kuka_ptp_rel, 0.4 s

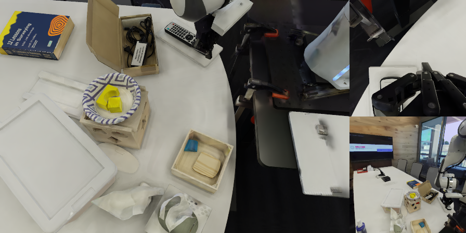R joints 3 33 -12 -148 48 164 -20, 314 -87 81, -19 14 -97, 60 80 0, 0. Camera 385 441 679, 4 -44 -90, -100 -7 -1

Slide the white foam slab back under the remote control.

PTP_REL {A1 -3.68, A2 1.91, A3 -3.48, A4 3.23, A5 -2.79, A6 -3.02, A7 -2.19}
